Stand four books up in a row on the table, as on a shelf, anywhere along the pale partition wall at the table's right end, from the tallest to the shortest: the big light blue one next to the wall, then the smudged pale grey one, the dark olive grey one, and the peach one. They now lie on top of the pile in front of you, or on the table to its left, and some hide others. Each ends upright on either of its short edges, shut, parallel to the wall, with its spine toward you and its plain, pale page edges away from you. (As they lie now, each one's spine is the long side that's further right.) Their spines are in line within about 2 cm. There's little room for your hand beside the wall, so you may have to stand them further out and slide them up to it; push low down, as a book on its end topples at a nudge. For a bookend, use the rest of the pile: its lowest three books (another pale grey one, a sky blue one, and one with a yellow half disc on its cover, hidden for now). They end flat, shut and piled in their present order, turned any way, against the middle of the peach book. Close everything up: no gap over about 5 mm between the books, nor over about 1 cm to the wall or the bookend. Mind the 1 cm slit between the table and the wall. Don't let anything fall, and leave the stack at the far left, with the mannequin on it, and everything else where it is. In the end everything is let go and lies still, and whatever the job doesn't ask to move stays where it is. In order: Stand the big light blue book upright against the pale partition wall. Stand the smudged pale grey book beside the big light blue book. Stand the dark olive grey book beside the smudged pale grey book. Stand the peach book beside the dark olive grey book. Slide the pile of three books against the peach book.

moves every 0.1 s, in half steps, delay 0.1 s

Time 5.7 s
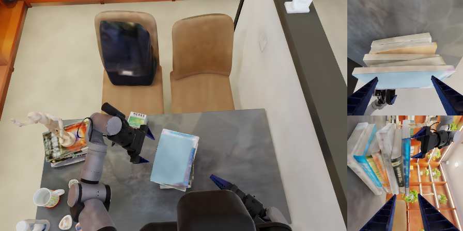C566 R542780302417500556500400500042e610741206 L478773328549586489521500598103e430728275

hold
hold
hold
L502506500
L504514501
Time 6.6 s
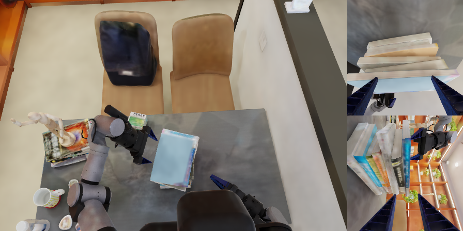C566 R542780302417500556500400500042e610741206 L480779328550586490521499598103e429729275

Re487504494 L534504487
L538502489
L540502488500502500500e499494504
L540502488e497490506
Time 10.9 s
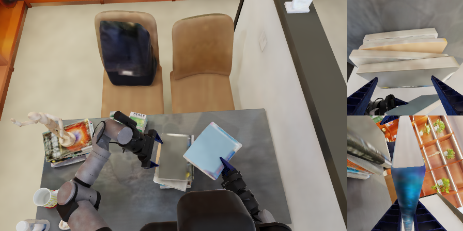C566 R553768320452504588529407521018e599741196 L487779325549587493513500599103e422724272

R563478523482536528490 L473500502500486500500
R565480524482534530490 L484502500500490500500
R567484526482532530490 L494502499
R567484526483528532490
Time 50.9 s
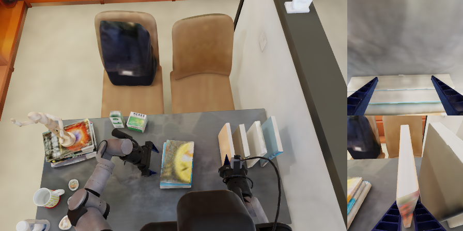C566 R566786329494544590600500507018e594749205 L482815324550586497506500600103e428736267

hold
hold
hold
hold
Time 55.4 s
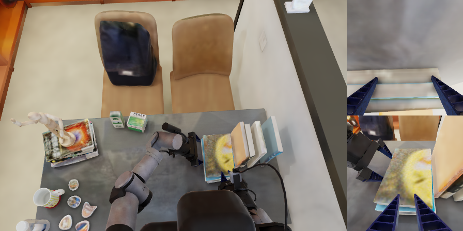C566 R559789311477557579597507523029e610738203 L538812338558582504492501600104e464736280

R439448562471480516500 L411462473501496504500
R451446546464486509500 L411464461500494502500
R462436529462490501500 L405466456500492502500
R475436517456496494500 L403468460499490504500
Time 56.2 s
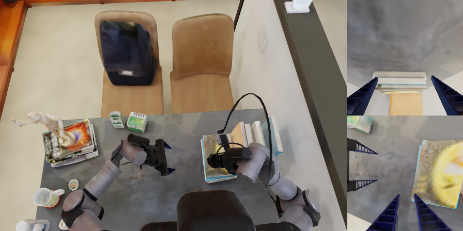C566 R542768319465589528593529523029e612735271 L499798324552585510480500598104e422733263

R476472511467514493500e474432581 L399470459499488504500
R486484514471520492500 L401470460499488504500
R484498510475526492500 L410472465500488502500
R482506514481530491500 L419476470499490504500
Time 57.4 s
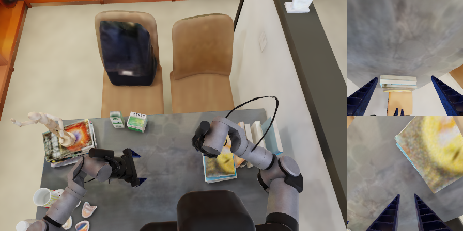C566 R533777328496599513580511442029e593722294 L468789312548586516468500595104e403722241

R490546517500548486500
R492546517500548486500
R493546517500548486500e451488515
R492548515500548486500e449482515
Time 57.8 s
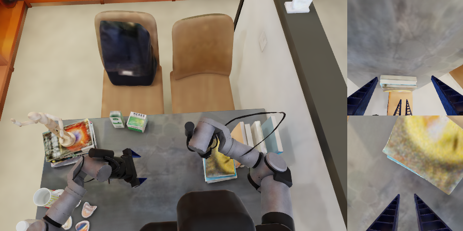C566 R532786332511599512555504416029e583722296 L468789312548586516468500595104e403722241

R497552518500544486500
R498560512500540488500
R505570509499536490500
R508578503499530490500
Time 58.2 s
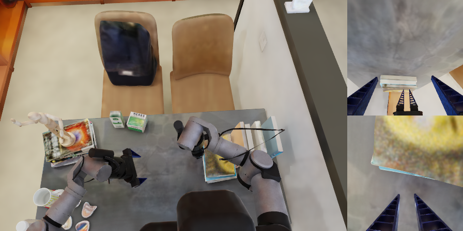C566 R531797336522597507526501404029e573722297 L468789312548586516468500595104e403722241

R512576500499526492500
R513572496499522494500e465508491
R510550497501514496500e474502496
R508528501501508496500
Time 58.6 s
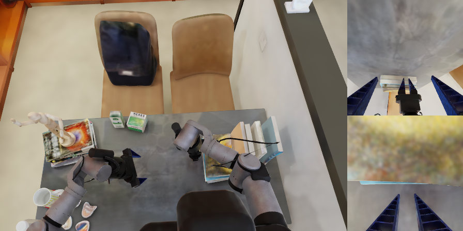C566 R532812336528596502509500400029e565724295 L468789312548586516468500595104e403722241

R502514500
R500506500
hold
hold
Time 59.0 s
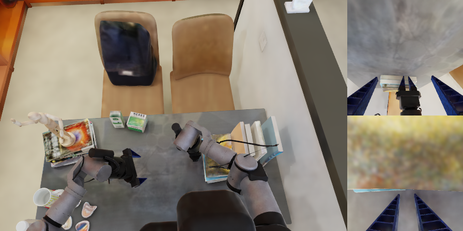C566 R533814336529596502506500400029e563725295 L468789312548586516468500595104e403722241

hold
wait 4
L515504494506502501460
L530510488510508501460
L569520471522518501460
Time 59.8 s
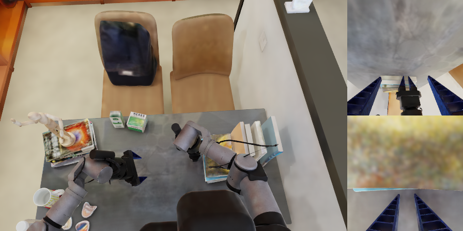C566 R533814336529596502507500400029e563725294 L469789312547586518469497595080e404723240

L596528463534526503460
L616532450534530501460
L620532451536530499460
L621532449538532499474e555574451
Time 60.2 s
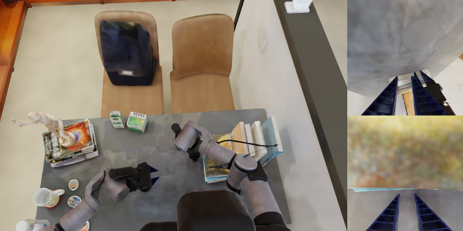C566 R533814336529596502507500400029e563725294 L488795305549582530487473595018e408731234

L621532449536532501491e564574449
L618530454534528501500
L617530458532526501500
L616532468526522500500
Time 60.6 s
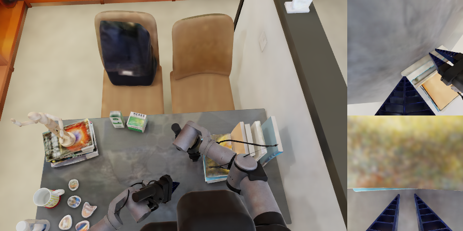C566 R533814336529596502507500400029e563725294 L512802297555573541508447584000e421745226

L615532476522520499500
L613532490518516501500e592546489
L611530498516512502500e598542496
L609528503512510500500
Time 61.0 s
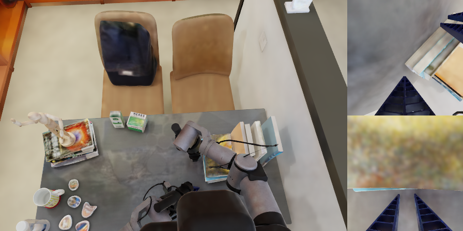C566 R533814336529596502507500400029e563725294 L535808294561566545519434572000e438755223

L606530505510510501500
L595522516508506501500
L587516516
L557510524
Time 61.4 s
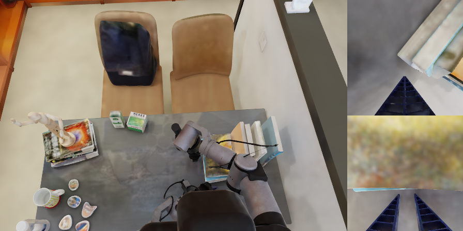C566 R533814336529596502507500400029e563725294 L556813295563563546522429567000e455760227

L536504527
L514504532e503498547
L503500533e491496551
L497500532
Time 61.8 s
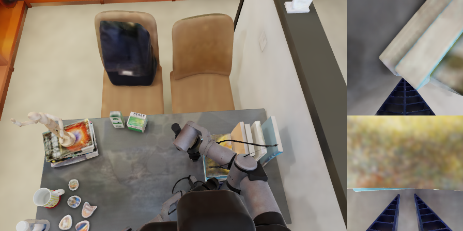C566 R533814336529596502507500400029e563725294 L563814301563563545522430568000e462760234

L497498534
L495498538
L493498535e490492541
L494498525e488492539
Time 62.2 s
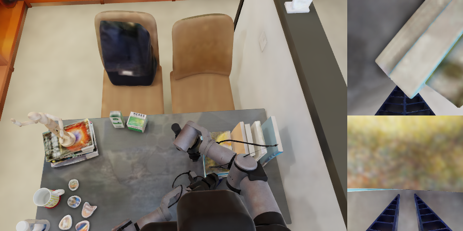C566 R533814336529596502507500400029e563725294 L562814306563563545522430568000e461759240

L497498518
L500500500
L500500488
L490496468
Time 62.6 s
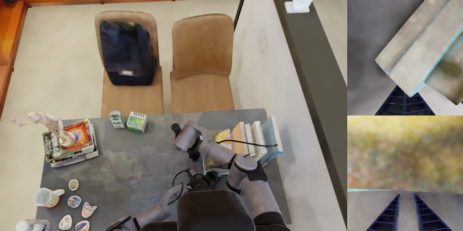C566 R533814336529596502507500400029e563725294 L562814308563563546522429567000e459758244

L482492455e469502475
L464488452e451498473
L452482455
L462486468
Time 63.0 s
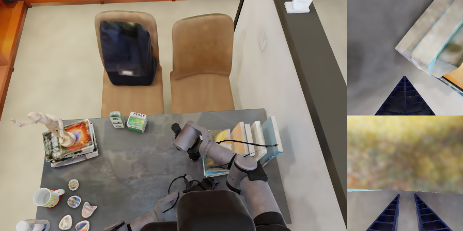C566 R533814336529596502507500400029e563725294 L556812300562563546522429567000e453758238

L479488479
L491492491
L497498495
hold
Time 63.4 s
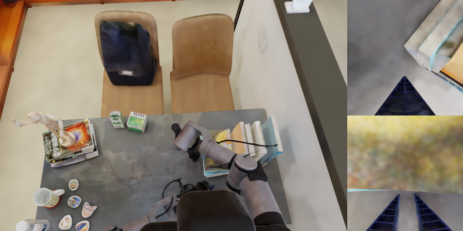C566 R533814336529596502507500400029e563725294 L551810296563563546522429567000e447758235

hold
hold
hold
R504500501500498500540 L490496497
R508500501500498500540 L479488495
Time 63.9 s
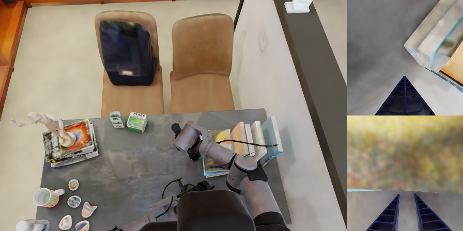C566 R533814336529596502507500400036e563725294 L551810296563563546522429567000e446757234

R520500501500498498540 L455474491
R530502500500498498537 L437462491
R538502501500498500525 L423456499
R540502502500498500510 L421452505
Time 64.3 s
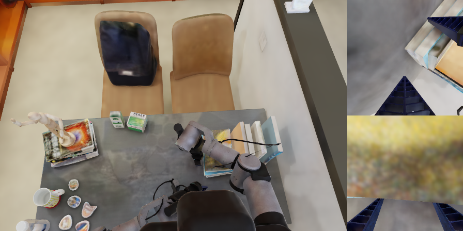C566 R537814337529596503509501400094e567725295 L540805294563563545523429567000e435754233

R542502500 L415452512
R548502501 L413450518
R558502504 L412450522e425438499
R564502505499504496500 L414448524e430432498
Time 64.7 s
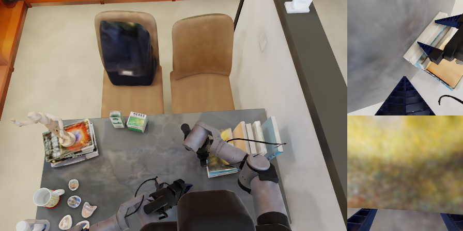C566 R543814337527596504511501401099e575726295 L522796296563564545523430568000e418743233

R562502503 L422456519
R562502503 L431460518
R564502503 L454472514
R566502503499504496500 L472480512
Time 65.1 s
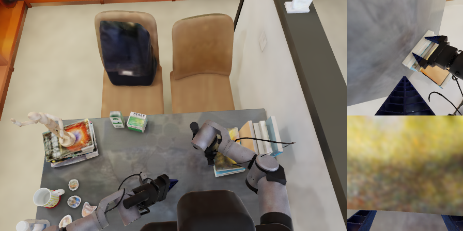C566 R551814338527596503510501401099e582725294 L506788299563564545522430568000e406729234

R566502501499504496500 L489490505
R566502501501504496500 L497494504
R568502502499504496500 L502496502
R570502502499506494500 L502496502
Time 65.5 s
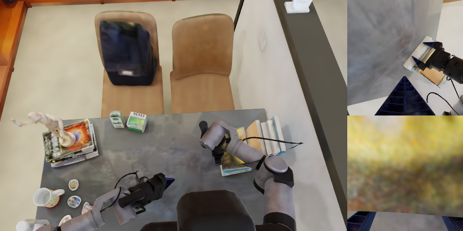C566 R560814339526596503510501400099e589725293 L504786300563563546522430567000e404725234

R568500502499506494500 L501496504
R568502502499504496500 L501498504
R563502501499504496500
R557502500499504494500
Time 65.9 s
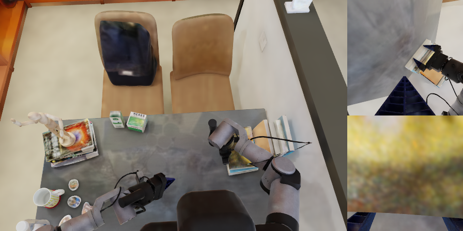C566 R569814340526596503508500400099e594724292 L504786300563563546522429567000e404725234

R549502499501502494500
R545500498
R541500498499504494500
R537502497499504494500
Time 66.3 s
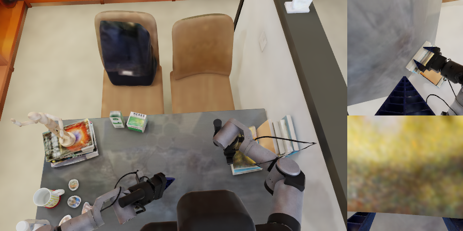C566 R573814340526596503509501400099e598724291 L504786300563563546522429567000e404725234

R531502496499504496500
R529500496
R529500496499504494500
R527502498499502494500
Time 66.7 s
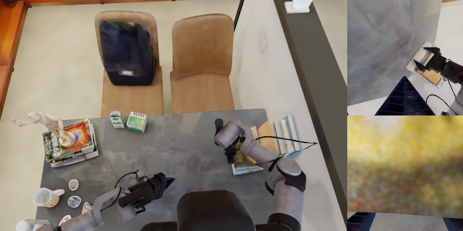C566 R574814340526596503508501400099e598723291 L504786300563563546522429567000e404725234

R527502498499502494500
R527502496499502494500
R527502496499502494500
R527502498499504494500
R527502498499504494500
R527500496499502494500
R527500496499502494500
R525500497499502494500
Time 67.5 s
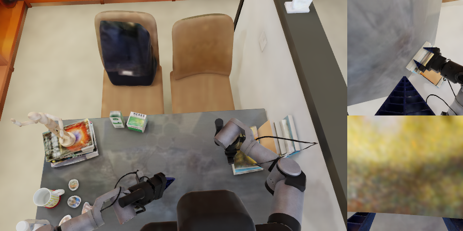C566 R574814340526596503508501400099e598723291 L504786300563563546522429567000e404725234

R525502497499502494500
R525502497499502494500
R519500497499502494500
R510498497
R490492497
R472488496
R459462492
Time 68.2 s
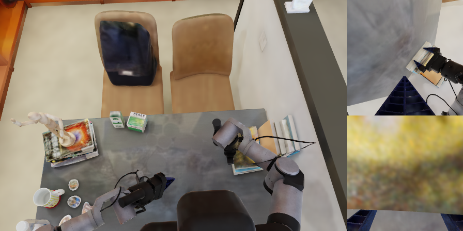C566 R573813340529596502507500400099e597723292 L504786300563563546522429567000e404725234

R460438486
R462414484
R464402481
R468408483
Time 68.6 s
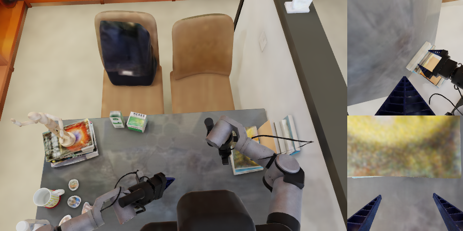C566 R565800336530595501507499400099e596719294 L504786300563563546522429567000e404725234

R472418484
R481444489e506458515
R486464496e506456515
R500484500
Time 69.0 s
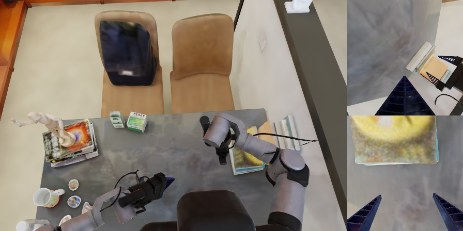C566 R560786333529596502507500400099e597713297 L504786300563563546522429567000e404725234

R500494500
hold
hold
L500500500500502500540
L500500500500502500540
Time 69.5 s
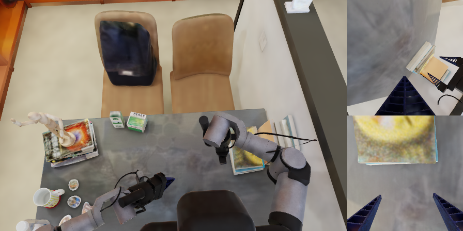C566 R560784333529596502508500400099e597710298 L504786300563563546522429567005e404725234

L498500500500500502540
L498500498500500500540
L502498498500500500540
L498502498500500500540
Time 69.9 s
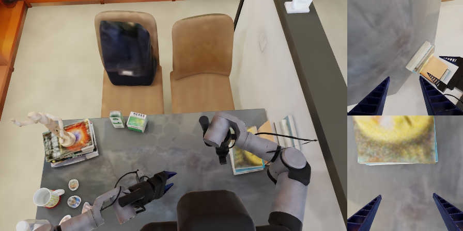C566 R560784333529596502507500400099e597710298 L504786300563563546523429566066e404725235

L500500500500500500525
L498502500500500500511
hold
hold
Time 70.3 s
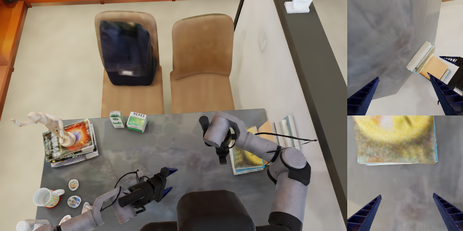C566 R560784333529596502507500400099e597710298 L504786300563563546523429566099e404725235

hold
hold
hold
hold
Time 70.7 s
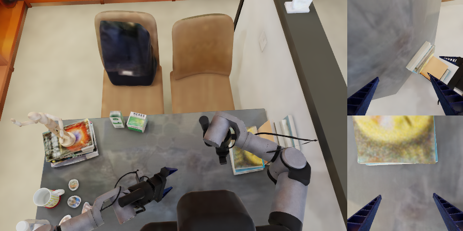C566 R560784333529596502507500400099e597710298 L504786300563563546523429566100e404725235

hold
hold
hold
hold
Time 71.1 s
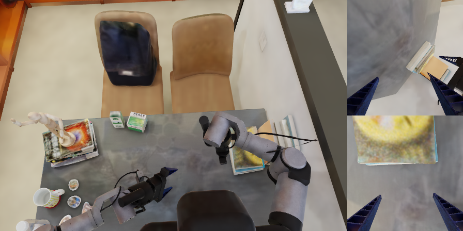C566 R560784333529596502507500400099e597710298 L504786300563563546523429566100e404725234

hold
hold
hold
hold
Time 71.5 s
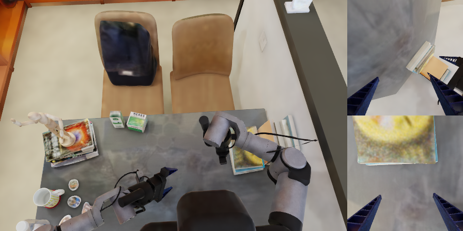C566 R560784333529596502507500400099e597710298 L504786300563563546523429566100e404725234

done
